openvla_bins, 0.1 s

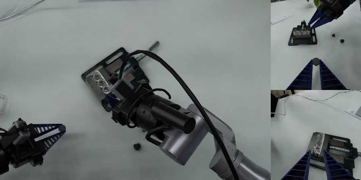R -64 1 964, -66 -34 67, 61 -77 21, 33. L -195 102 946, 80 -35 48, 52 81 -27, 18. Camera 1012, 0 -26 -96

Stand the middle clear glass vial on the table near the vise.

128 128 128 128 128 128 79 128 128 128 127 128 129 29
